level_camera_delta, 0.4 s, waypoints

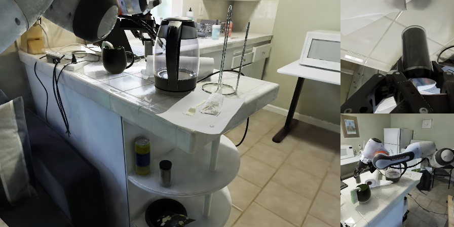R -95 158 1075, 14 82 55, -97 0 24, 42. Camera 281, 1 43 90, 100 -3 0

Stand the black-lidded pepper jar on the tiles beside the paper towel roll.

R493523500501492500460
